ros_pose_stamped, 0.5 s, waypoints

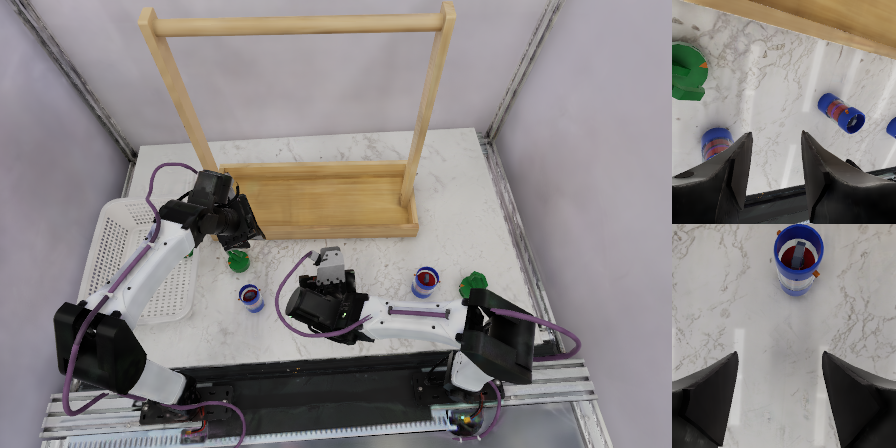R 211 -20 89, 75 10 -65, 9 -100 -5, 69. L 335 144 161, 43 -26 -87, 19 -91 37, 39. Camera -105 -36 965, 50 -2 -87, -6 -100 -1
right_pose: {position: {x: 0.2111, y: -0.0201, z: 0.0886}, orientation: {x: -0.908, y: -0.030, z: -0.416, w: 0.040}}
right_gripper: {position: 0.0688}
left_pose: {position: {x: 0.3352, y: 0.1444, z: 0.1607}, orientation: {x: 0.957, y: 0.134, z: 0.199, w: 0.163}}
left_gripper: {position: 0.0388}

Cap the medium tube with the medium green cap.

right_pose: {position: {x: 0.1896, y: 0.0659, z: 0.0696}, orientation: {x: -0.797, y: -0.095, z: -0.587, w: 0.105}}
right_gripper: {position: 0.0697}
left_pose: {position: {x: 0.3378, y: 0.1880, z: 0.1382}, orientation: {x: 0.887, y: 0.442, z: 0.130, w: -0.025}}
left_gripper: {position: 0.0398}
